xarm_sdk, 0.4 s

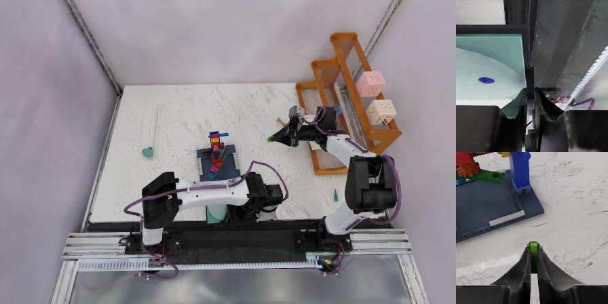R 354 -145 157, 21 96 -19, 98 -22 0, 6. L 58 32 95, -8 15 -98, -99 -8 7, 7. Camera -167 28 953, 50 0 -87, -1 -100 -1
right.set_servo_cartesian([354.3, -145.1, 157.0, -178.8, -79.1, 76.4])
right.set_gripper_position(55)
left.set_servo_cartesian([57.7, 31.9, 95.0, 176.0, 9.1, -85.8])
left.set_gripper_position(69)

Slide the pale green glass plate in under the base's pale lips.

right.set_servo_cartesian([354.1, -145.0, 157.2, -178.0, -79.1, 75.5])
right.set_gripper_position(0)
left.set_servo_cartesian([55.7, 25.8, 77.6, 173.4, 14.1, -83.6])
left.set_gripper_position(0)
